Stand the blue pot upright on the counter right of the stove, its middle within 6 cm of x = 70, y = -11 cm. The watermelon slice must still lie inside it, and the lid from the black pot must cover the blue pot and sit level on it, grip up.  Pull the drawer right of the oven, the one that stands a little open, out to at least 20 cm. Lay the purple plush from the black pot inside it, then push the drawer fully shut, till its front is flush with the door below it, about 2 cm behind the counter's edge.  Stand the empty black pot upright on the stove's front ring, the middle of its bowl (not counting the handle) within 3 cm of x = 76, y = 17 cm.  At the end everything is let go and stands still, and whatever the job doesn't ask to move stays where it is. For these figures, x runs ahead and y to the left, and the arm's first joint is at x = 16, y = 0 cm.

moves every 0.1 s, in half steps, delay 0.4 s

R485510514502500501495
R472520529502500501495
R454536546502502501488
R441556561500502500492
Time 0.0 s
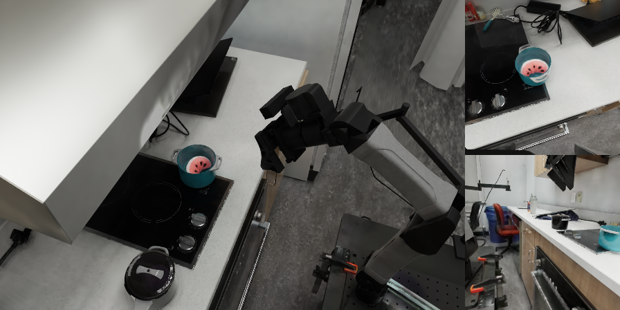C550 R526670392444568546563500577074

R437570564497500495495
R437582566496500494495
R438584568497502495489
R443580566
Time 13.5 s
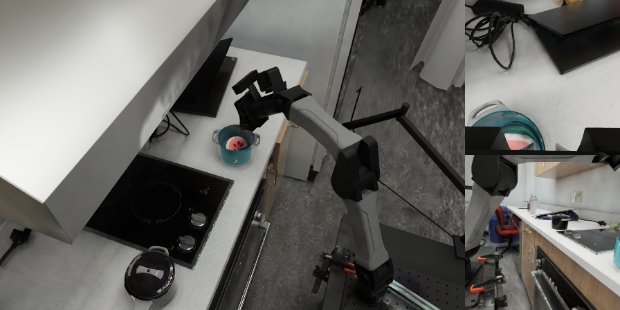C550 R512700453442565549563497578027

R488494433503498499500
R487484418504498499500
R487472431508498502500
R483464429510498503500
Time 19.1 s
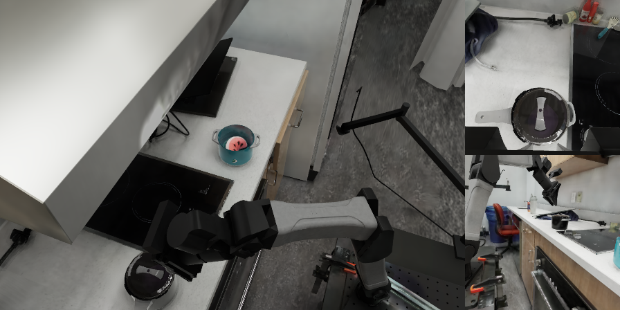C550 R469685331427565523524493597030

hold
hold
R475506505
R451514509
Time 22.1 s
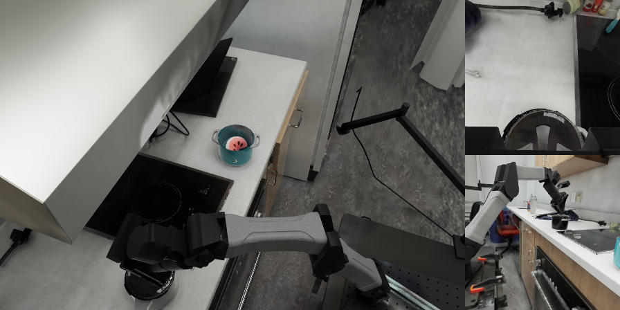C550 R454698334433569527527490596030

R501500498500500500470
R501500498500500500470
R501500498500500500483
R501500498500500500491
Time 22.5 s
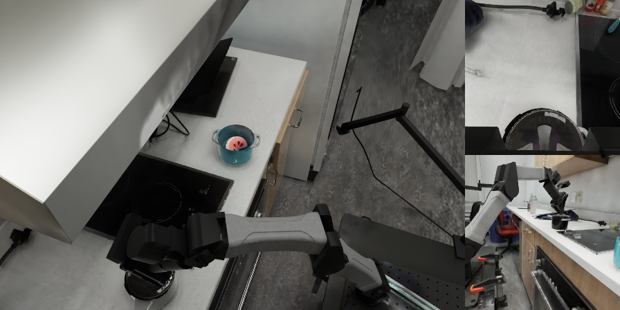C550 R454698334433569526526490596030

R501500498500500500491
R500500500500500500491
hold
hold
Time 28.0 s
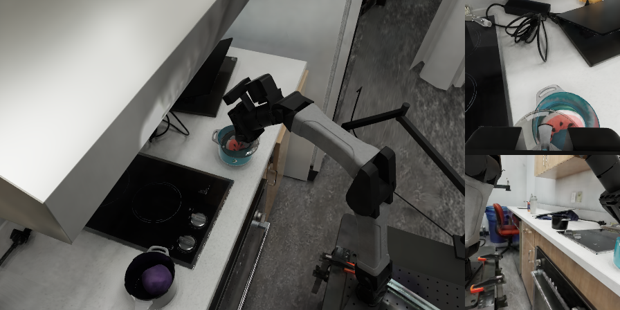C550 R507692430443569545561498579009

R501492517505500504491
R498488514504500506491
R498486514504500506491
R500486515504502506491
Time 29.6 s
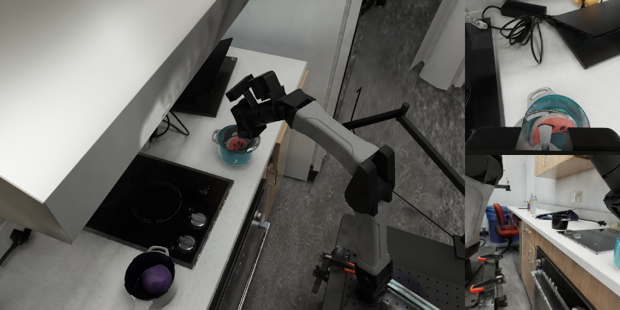C550 R508692434443568546561498579009

R495502515
R488502532
R491506529
R497516522495502496491
R500524513492500493491
R498520514492500493491
R504522501490500493491
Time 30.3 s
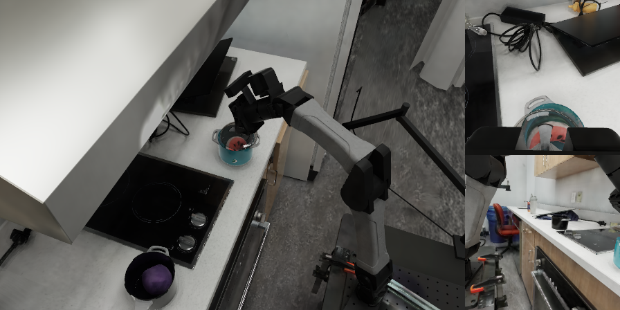C550 R506691438441565548561498579009

R511530491489500490491
R513536485487500489491
R513538487487500489491
R511542487487500489491
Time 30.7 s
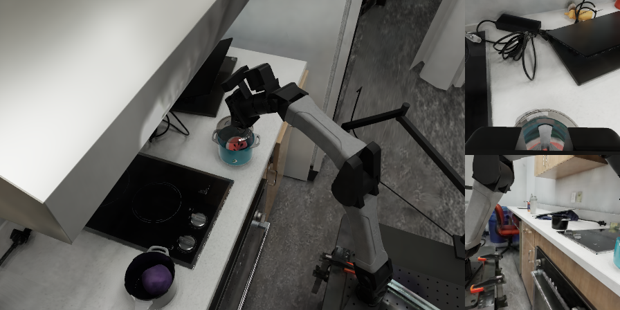C550 R504690443440563549562497579009

R511542487487500489491
R511536487487500489491
R513532485486500491491
R513530485488500492491
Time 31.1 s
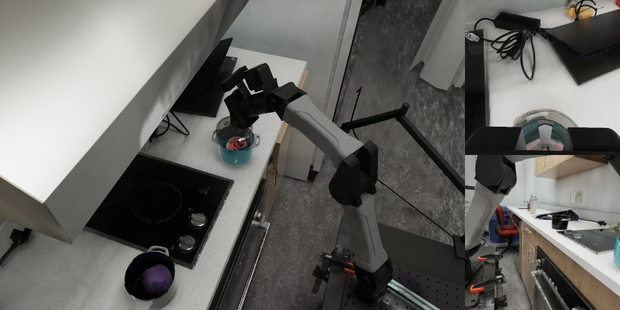C550 R503692444441565549562497579009

R514524483488500492491
R514522483490500493491
R512522481490500493491
R512522483490500493491
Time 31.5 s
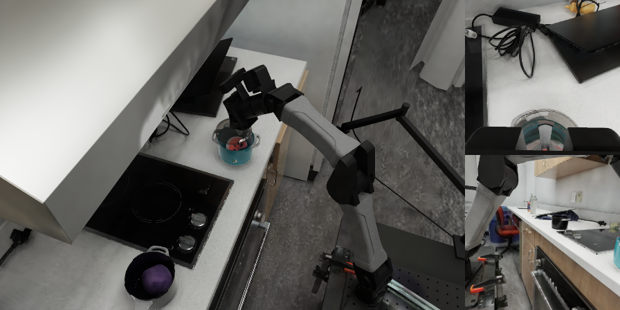C550 R503695445442566548561498579009

R512520483490500493491
R511518487492500493491
R507514492495500496491
R503508497
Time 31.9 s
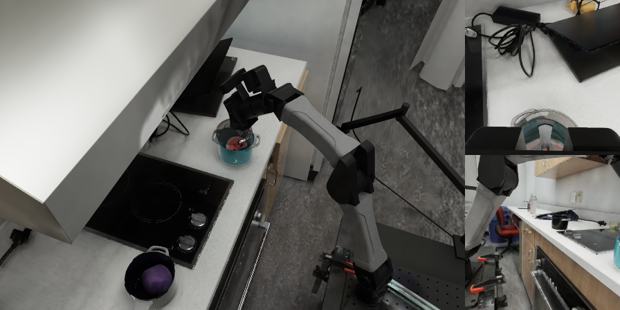C550 R503695444442566547561498579009

R501506498
R501506498
R500504500
hold
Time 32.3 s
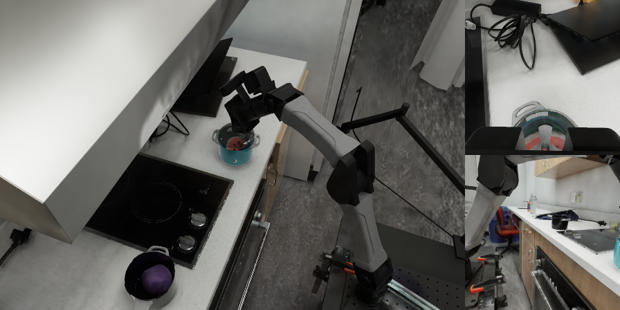C550 R505697443444570545561499579009

R499496502
R499496502
R499496502
R499494502
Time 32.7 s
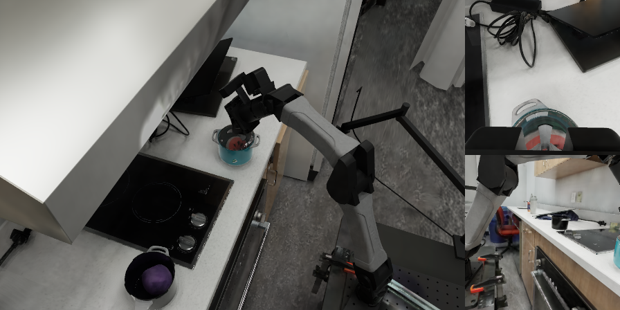C550 R505698442444570544561500579009

R499492504
R499494502
R499494502
R499494504
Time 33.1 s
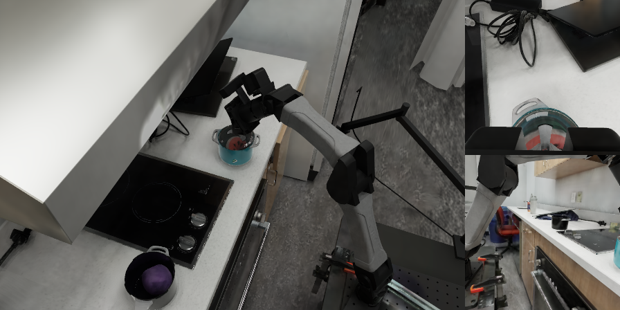C550 R505698442444571544561500579009

R499494502
R499494502
R500494500
R500494500502500501514
R500494500502500501513
R500494500502500501512
R499492502
R499492502
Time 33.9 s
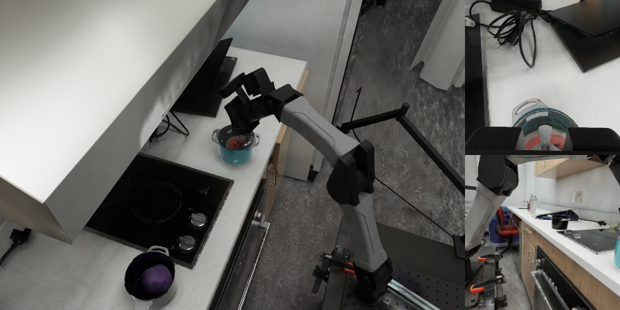C550 R505698442444570544561500579009

R499492502
R499492502
R499492502
R500492500
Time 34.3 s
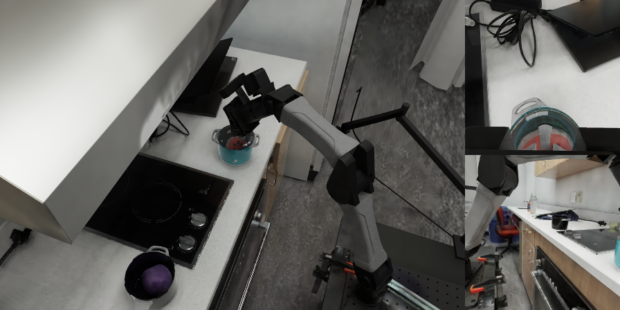C550 R505698442444570544561500579021

R499492502
R499492502
R500492500
R500492500
R500494500
R500494500
R500494500
R500494500
R500494500
R500494500
R500494500
R500494500
R500496500
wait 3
R504472495505500504500
R507446490508500507500
R527436481512508516500
R547438473512516523500
R566482471506526527500
R571522483501534530500
R549546499496530524500
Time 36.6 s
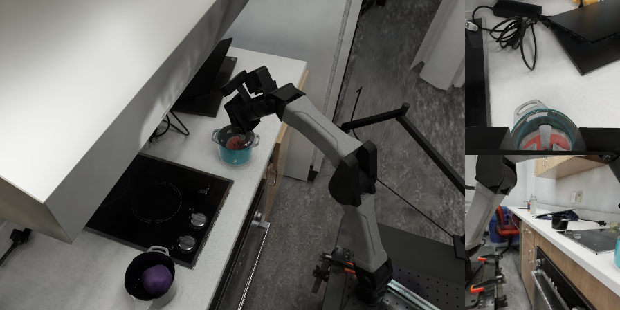C550 R505694442442568546561498579021

R544558506494532525500
R547558505495536530500
R547550498494530525500
R554538496495534528500
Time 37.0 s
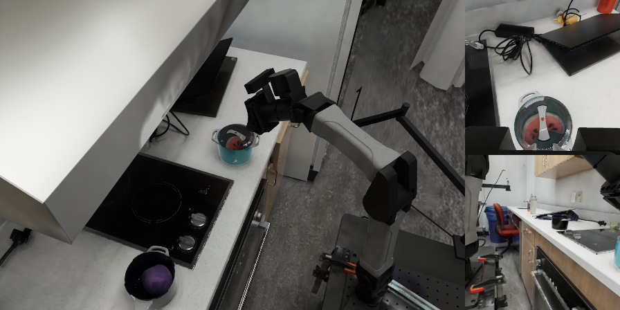C550 R517686434440557556569502572021

R555532499498536531500
R547538496496530526500
R554550496493532527500
R557556499495534530500
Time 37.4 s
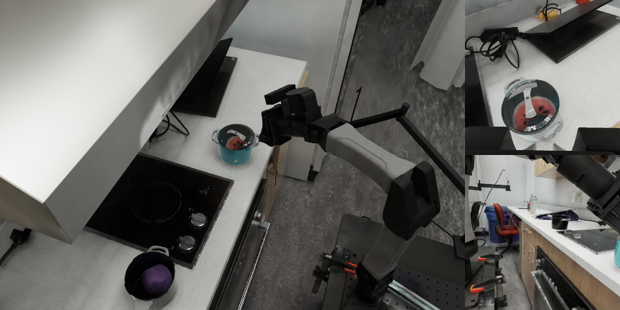C550 R526693432442552562578512562021

R552558496492530525500
R556560503491532527500
R555560511494532532500
R548558509493528527500
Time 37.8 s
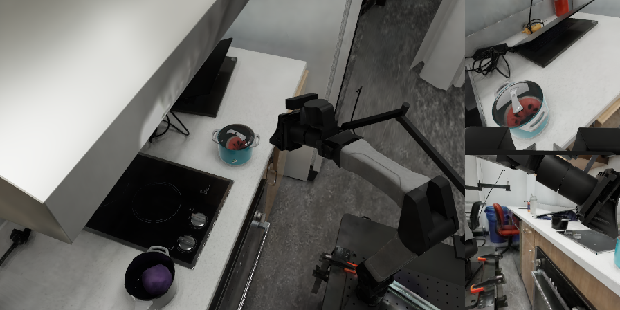C550 R534696431445543571583523551021

R548568515491528529508
R543568524493526534508
R539564523495524530505
R537576529490522530506
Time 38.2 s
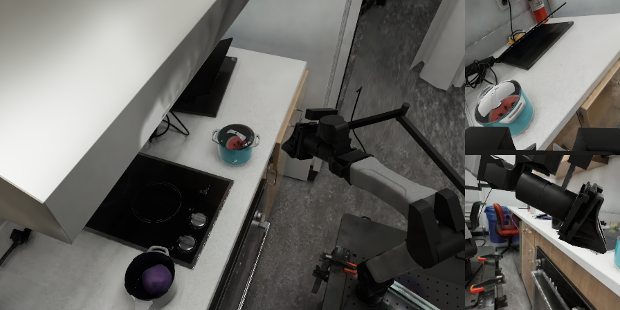C550 R544702430451538579586534537021

R530584537489520534506
R528594536488518532500
R529606534485516535506
R524600535488514536506
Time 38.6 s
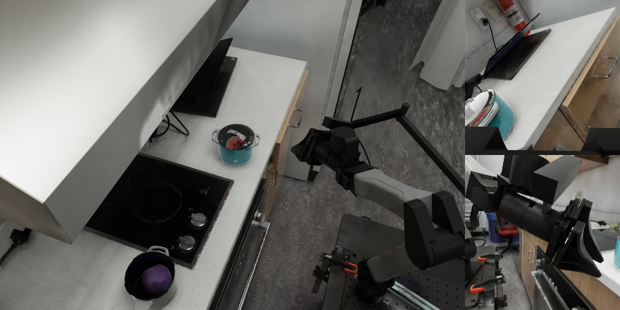C550 R552708433458531585585546525031

R522588535492512537500
R525590533492514537506
R525586533492514539506
R524584531492512537505
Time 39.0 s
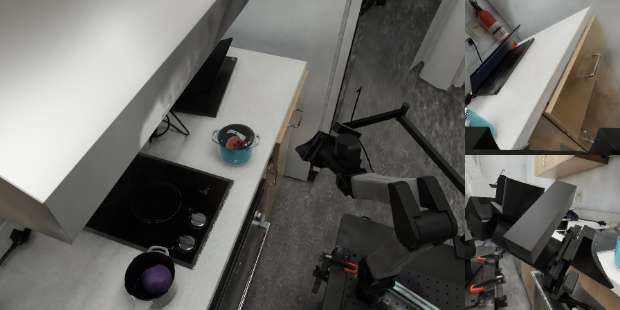C550 R559717441465527590580558514041

R526586531492514537507
R524582535493514540507
R522572536496514539500
R525564548498514539505
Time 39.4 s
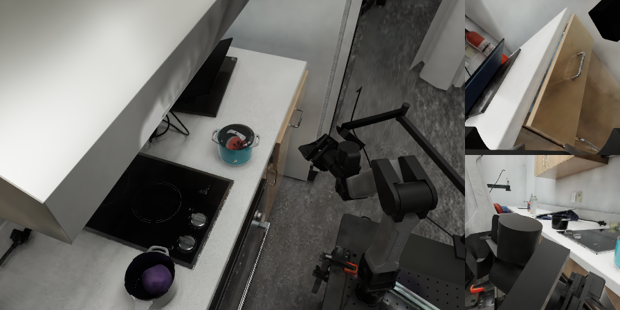C550 R564728449470523593571570506050

R527560553502516540505
R526560550500514538500
R523566552498514539505
R522568555497514541505
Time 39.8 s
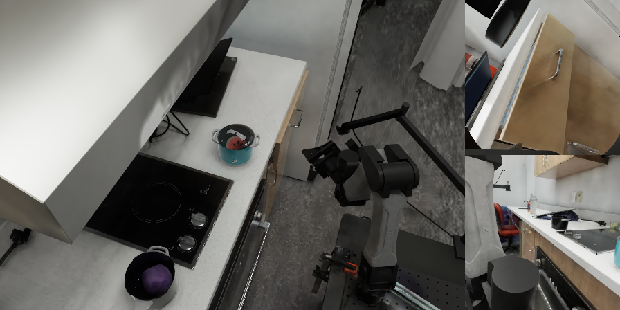C550 R569740455475522594559580497058

R518564556498512539500
R515562559497512541500
R511556564499510542500
R510554568499510542500
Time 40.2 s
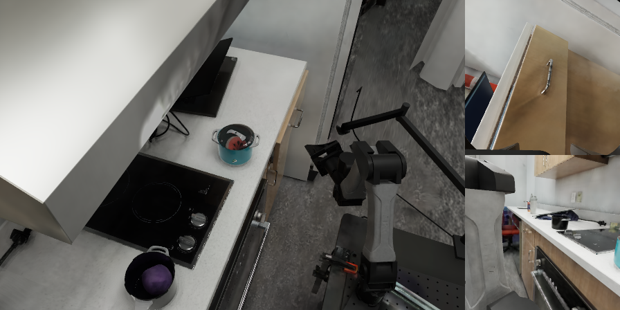C550 R573746465479515597545589496066

R505552569500508540500
R499552567498506539500
R494554570498504539500
R495562542493502529500
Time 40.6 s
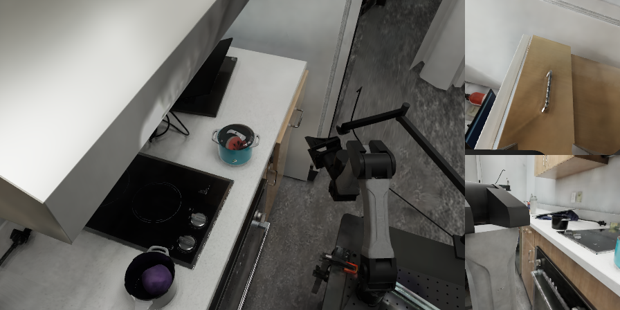C550 R574748478480505598528596501068

R493570542488502525500
R490580545483502522500
R488584551481500519500
R483592545476500515500
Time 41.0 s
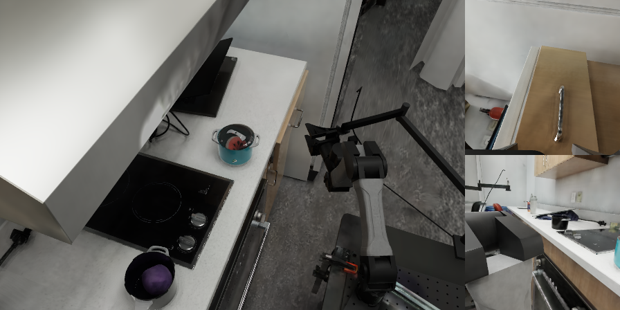C550 R574744493482491598512599511068

R480602536471500512500
R479608531468500509500
R481612519467500506500
R484616516467500504478
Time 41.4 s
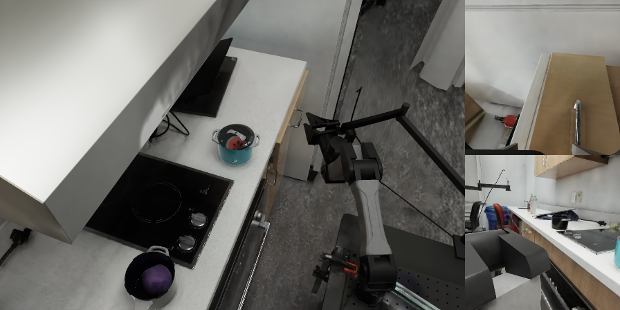C550 R574739502483482597504598519068

R486616512469500505478
R486618512469500505490
R484616510469500505510
R484614510472498503500
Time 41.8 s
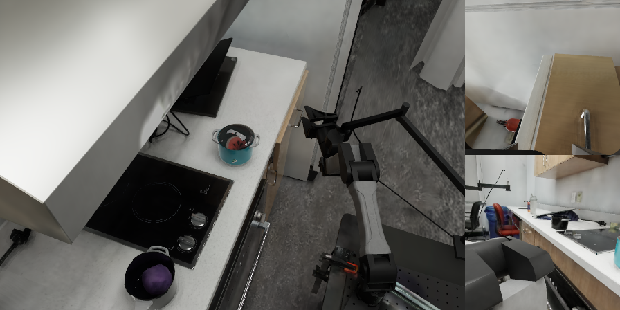C550 R573737508484482597501598519062

R482614509472498503500
R483614507472498503500
R483616501472498503500
R482618496472498503500
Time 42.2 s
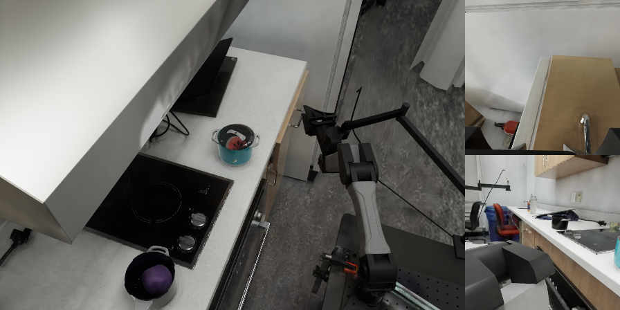C550 R573738512484483597501598518046

R483616493472498503500
R484616491472498503500
R484614491473498504500
R484612491473498504500
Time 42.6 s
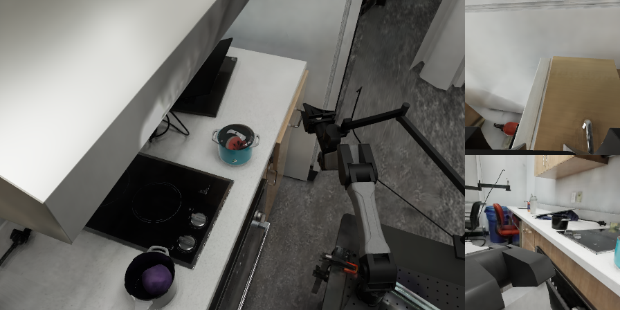C550 R573737514484483597501598518046

R486604491476500503500
R490580493479500501500
R488578492480498498500
R488578492480498498500
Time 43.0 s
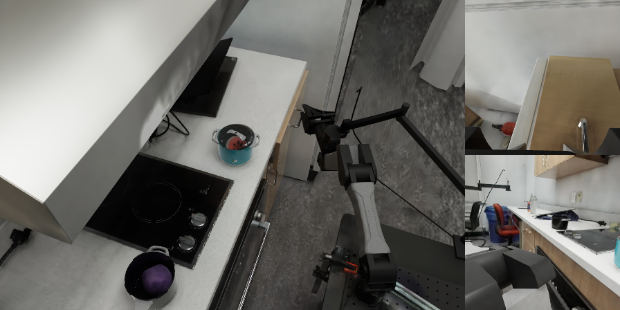C550 R573740514484485598500599515046

R492578474480498498509
R493580456480498496509
R496582440480498496516
R493578437479496493511
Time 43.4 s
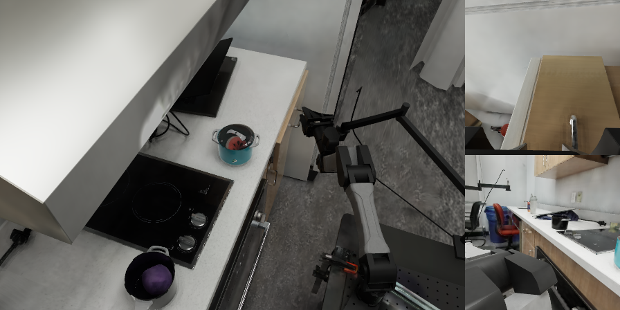C550 R573742514485486598498599514044

R489576444477494493509
R488578454475492492500
R488526465492492493509
R494482473506492496508
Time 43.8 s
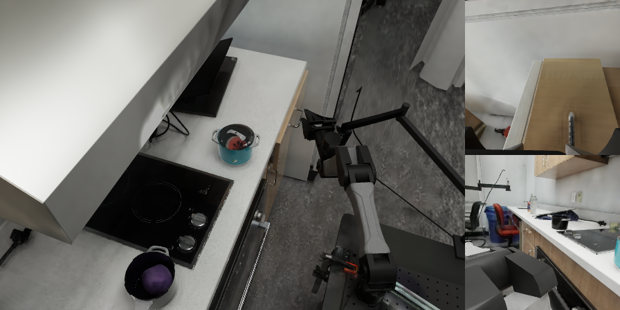C550 R574742510488483598496599516057

R498468474509492497500
R498456474514492496500
R501442477518494497500
R502430480522494497500
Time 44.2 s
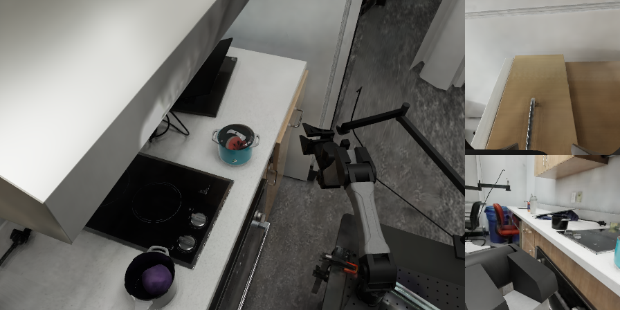C550 R573758503487499599498600500068

R502420488524494497500
R502412494526494498500
R503406499526496498500
R503408499526496498500
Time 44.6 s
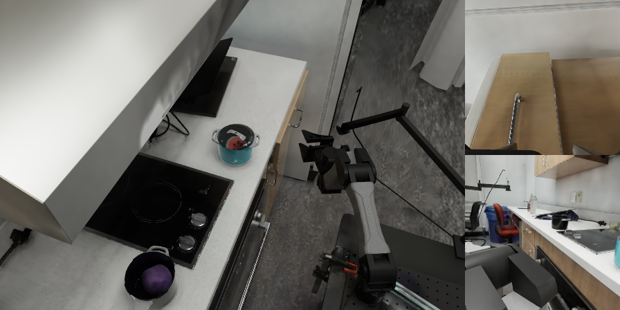C550 R573764499486505599498600494070

R502408501526496498500
R503406503526496498500
R503408505526496498500
R500416506523496499500
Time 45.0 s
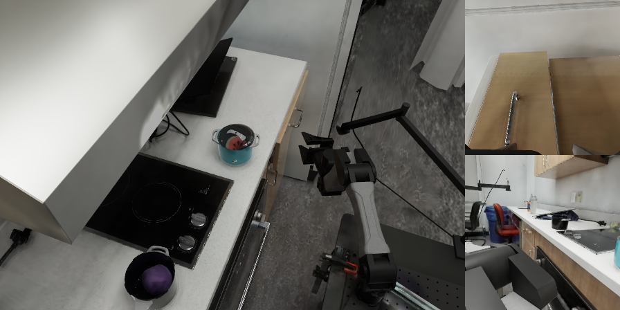C550 R573765497486506599498600494070

R501442504517498499500
R504478499509500499500
R507510498
R507524498494502500500
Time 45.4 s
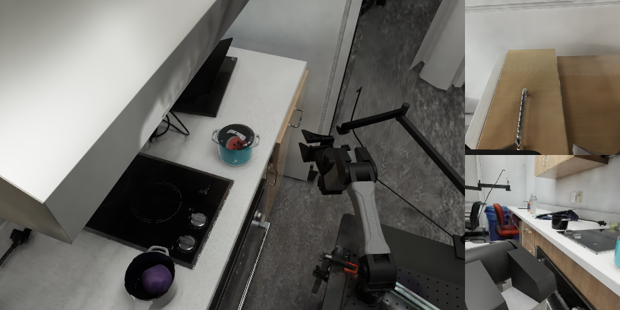C550 R572758497484500599499600500070

R507524498494502500500
R507524498494502500500
R504522499494502500500
R503522499494500500500
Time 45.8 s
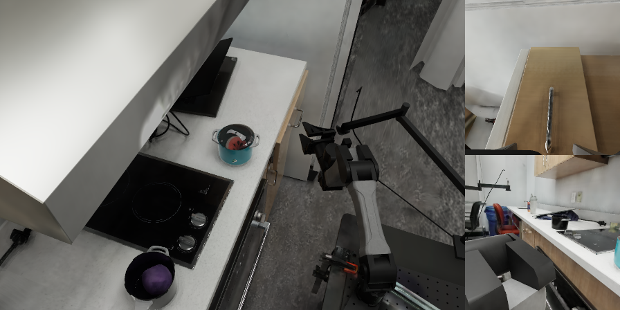C550 R572750498483492598499600508070

R501520498494500500500
R501520498494500500500
R501520498
R500518500
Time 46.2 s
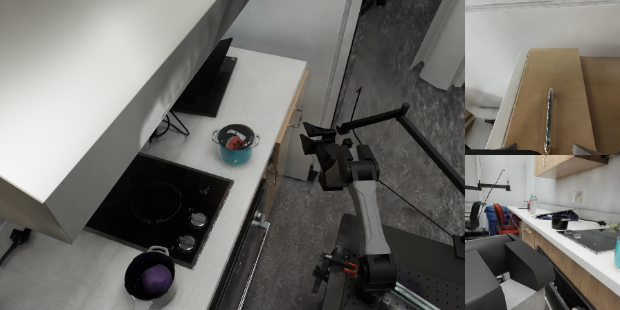C550 R572750498483492598499600508070

R500518500
R500516500
R500516500
R500512500
R501510498
R501508498
R501506498
R499504510
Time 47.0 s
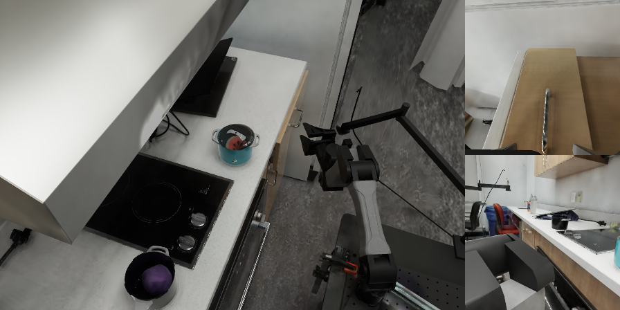C550 R572751498483494598499600506070

R495500523
R493496535
R492484544
R491474548
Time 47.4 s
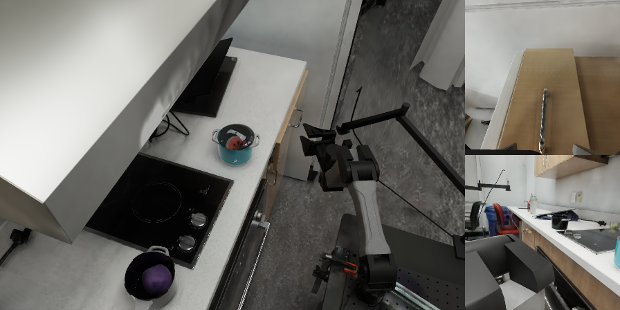C550 R572752498484495598499600505070

R489474547
R488478542
R488484536
R488488532
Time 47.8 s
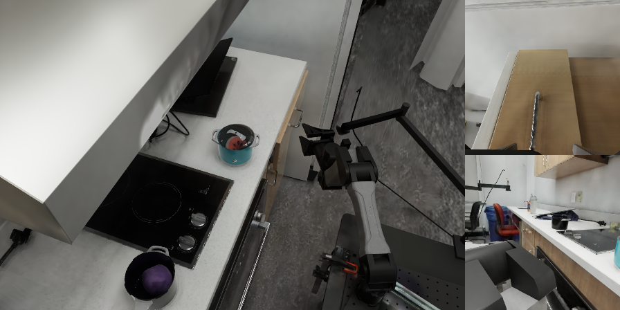C550 R572755502484497599499600503070

R488488524
R486486523504500501476
R486482523504500501476
R487478527506500500489
